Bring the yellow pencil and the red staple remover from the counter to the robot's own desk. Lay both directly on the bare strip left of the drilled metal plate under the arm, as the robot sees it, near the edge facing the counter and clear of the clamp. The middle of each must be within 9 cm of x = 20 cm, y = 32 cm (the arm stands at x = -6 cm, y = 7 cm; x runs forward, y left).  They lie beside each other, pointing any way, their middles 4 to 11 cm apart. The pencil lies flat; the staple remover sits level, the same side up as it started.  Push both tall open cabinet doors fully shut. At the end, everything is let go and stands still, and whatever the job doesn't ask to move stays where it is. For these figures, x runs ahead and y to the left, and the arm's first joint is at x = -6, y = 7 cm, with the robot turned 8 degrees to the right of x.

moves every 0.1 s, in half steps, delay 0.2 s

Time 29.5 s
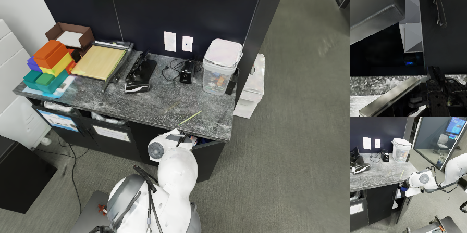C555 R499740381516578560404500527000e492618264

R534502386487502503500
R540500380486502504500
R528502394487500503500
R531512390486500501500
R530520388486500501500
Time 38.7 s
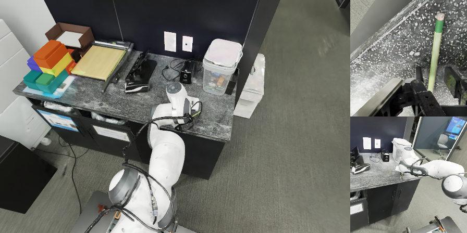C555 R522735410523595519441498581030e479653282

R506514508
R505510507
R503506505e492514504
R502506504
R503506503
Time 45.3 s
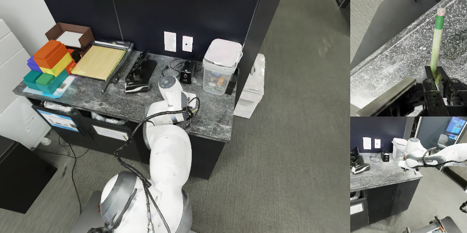C555 R513713398522596520439497580007e487620269

R245540401484484494493e466436482
R321520409489488491493e474440478
R314516383490484487493e470432473
R304516354490482484493e470426467
R270524310490476481493e462418464
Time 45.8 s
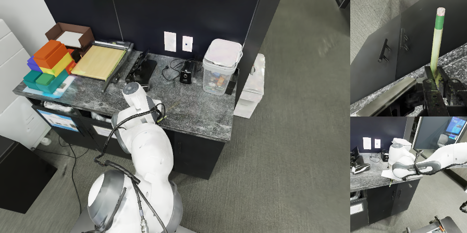C555 R469722391514598514432499573007e481617271

R331514340494482482493e468430466
R337514317497478479493e464426462
R352516293499474476493e460422457
R347522255500468474493e454420455
R397514304503476477493e463432459
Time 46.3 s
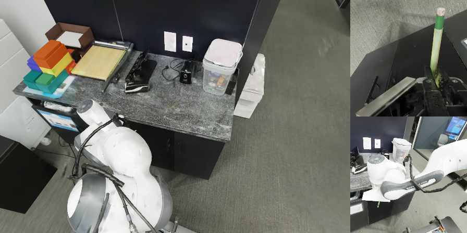C555 R429728366516598510423506563007e476609269

R419514293505476475493e459430456
R444514288509474474493e459430453
R452520269512470473493e455430450
R467522263512468473493e451430449
R493520282513470475493e452434448
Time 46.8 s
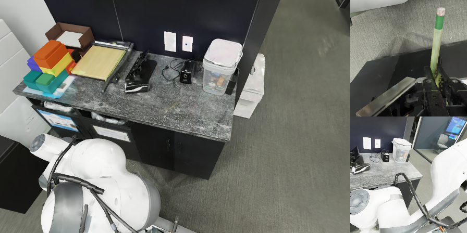C555 R403732329522597510414514549007e470602266

R518514318513474477493e458438450
R532510361515478481493e466446454
R538506407514484486493e473456460
R536502447512490489493e480466468
R533500473512494492493
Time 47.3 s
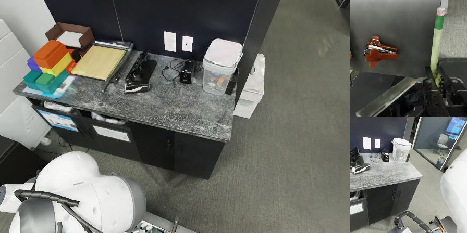C555 R396736295529594517409522534007e464595262

R527498486511496493493
R524498486509498495493
R523498485509498495493
R523500485508498496493
R521498487508498496493
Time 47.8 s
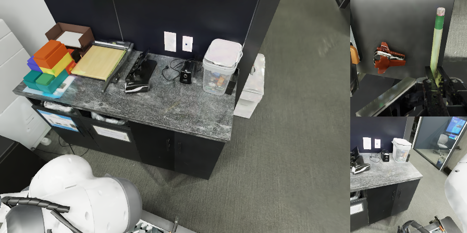C555 R397736291531593519409524533007e462593260

R516498493505498497493
R510498498
hold
hold
R494502501
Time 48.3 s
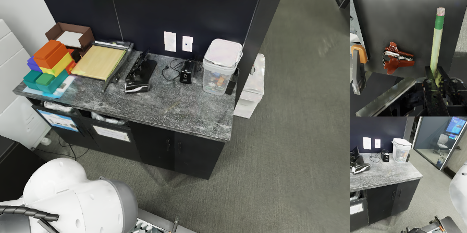C555 R401736290534591523409525533007e461591258

R493502499
R493502499
R496502499
R496502499
hold
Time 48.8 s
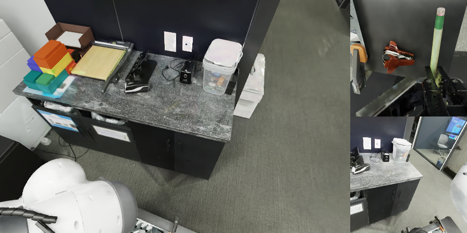C555 R400736290533592523409525533007e461591258

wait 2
R497524479
R495540462
R496544461
R494548456496500502493
R495546462
R497544466
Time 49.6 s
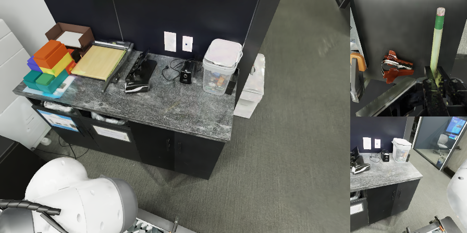C555 R400740285532592523408524532007e460593261

R497536472
R498534480
R499530489
R501530493
R500528497
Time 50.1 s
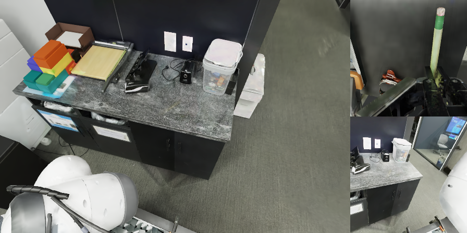C555 R399746281531593522408524532007e459597265

R498522499
R496522502
R496524505
R498522506
R498516506
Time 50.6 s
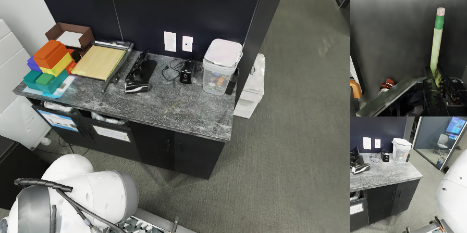C555 R400749280531593521408523531007e459599267

R499512504
R499508507
R501508506
R501508506
R501506506
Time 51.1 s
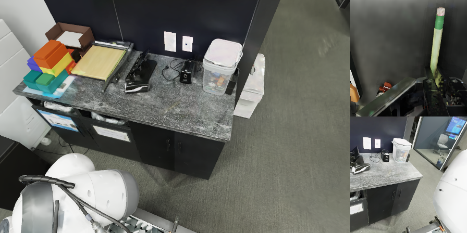C555 R399751280530593521408523531007e459601268

R499504504
hold
hold
hold
hold
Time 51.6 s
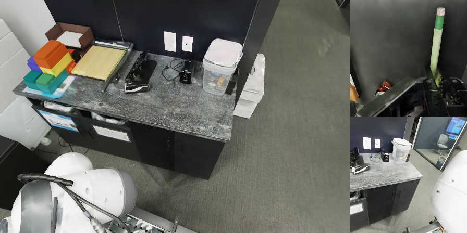C555 R399751281532592522408524532007e457601269

R501502498500500500517
R501502498500500500517
R501502498500500500517
R500504497499500502509
R498504496
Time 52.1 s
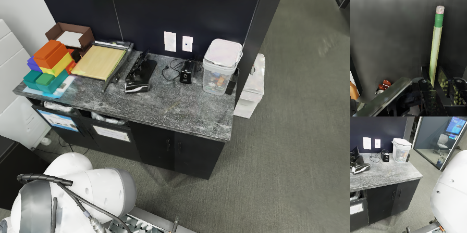C555 R399751281533592523409525532020e457601269

R498506496
R498506496
R498506496
R498506496
R498506496
R498506496
R497482495
R492460494
R494428498
R497400500
R514378511498498499515
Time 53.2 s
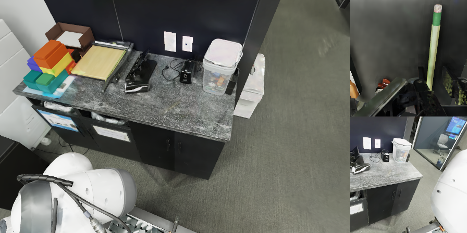C555 R398750281532592522409524533025e458600268

R530370517501496496515
R542370522501496493524
R547374521499496492516
R542416506499494492509
R538456492498494490500
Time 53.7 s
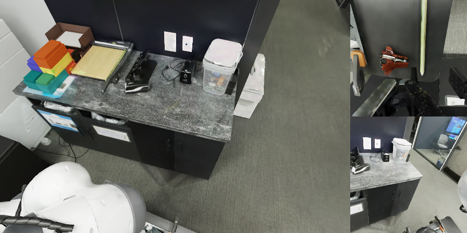C555 R397726288528593522408520535050e467590254

R529488477496496489500
R523500472496496489500
R519498474495496491500
R518498478495496491500
R516498484496498492500
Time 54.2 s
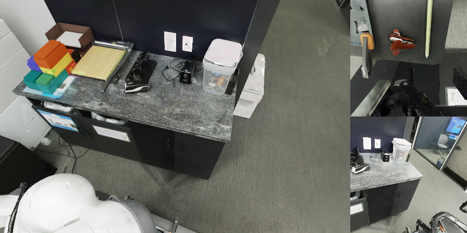C555 R399721289529593523408520534051e471586246

R514500493499498494500
R508500499
R504500501
hold
hold
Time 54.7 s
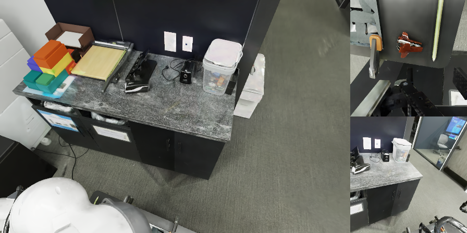C555 R401720287532592522408524532051e470585244

R494500501
R494500501
R494500501
R494500501
R496500499
hold
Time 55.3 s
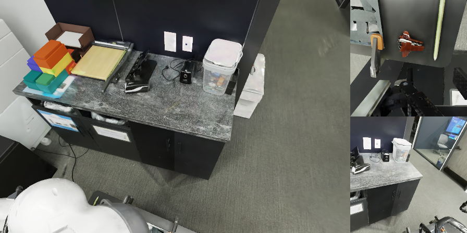C555 R402720287532592522409524532051e469584244

hold
hold
hold
hold
hold
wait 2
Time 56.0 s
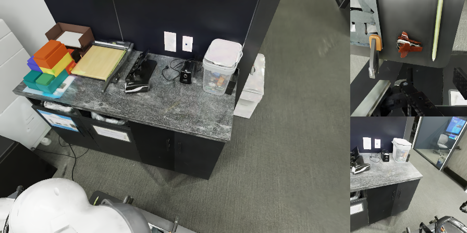C555 R401720287531592522408523532051e470585244

hold
hold
hold
hold
hold
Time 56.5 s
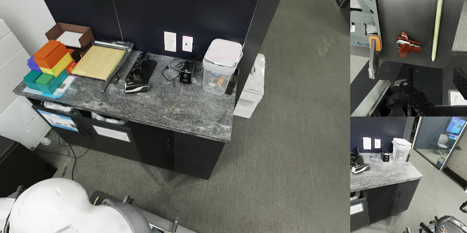C555 R401720287531593522408523532051e470585244

done
